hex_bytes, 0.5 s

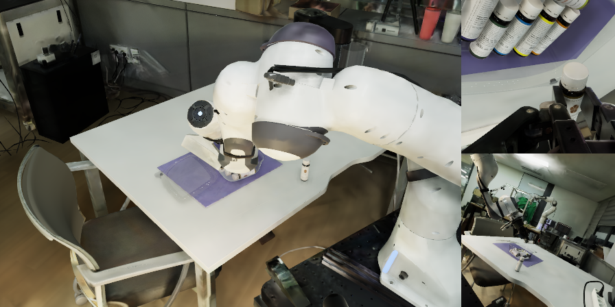R -5 718 1122, 19 64 74, -80 -33 50, 22. Camera 836, 0 58 82, 100 0 0

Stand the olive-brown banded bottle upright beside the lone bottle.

7906F374B9047DE36EFFF
